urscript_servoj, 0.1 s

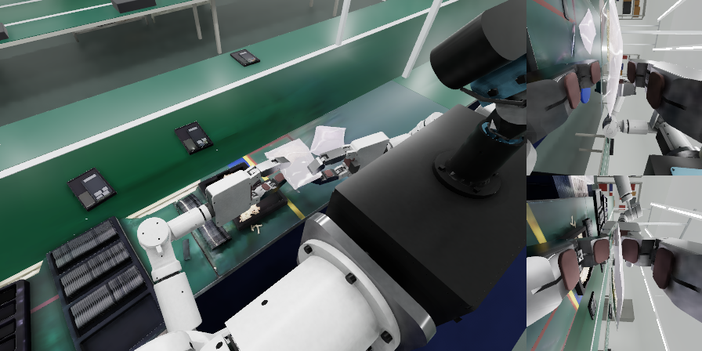R joints 96 -97 115 108 84 -103 19, 346 -136 163, 25 97 -3, 1 2 100, 16. L joints -91 -99 104 -110 -72 81 -26, 409 -84 170, 3 -100 -7, 0 -7 100, 55. Camera -24 318 832, 52 -38 -76, -59 -81 -1
servoj([1.6838, -1.6946, 2.0156, 1.8852, 1.4580, -1.8038, 0.3323]) # right
rq_move(215) # right
servoj([-1.5866, -1.7317, 1.8068, -1.9263, -1.2646, 1.4145, -0.4553]) # left
rq_move(117) # left

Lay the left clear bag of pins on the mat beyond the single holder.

servoj([1.6732, -1.6763, 1.9975, 1.8800, 1.4687, -1.7863, 0.3297]) # right
rq_move(216) # right
servoj([-1.5871, -1.7052, 1.8213, -1.9244, -1.2783, 1.3900, -0.4551]) # left
rq_move(184) # left
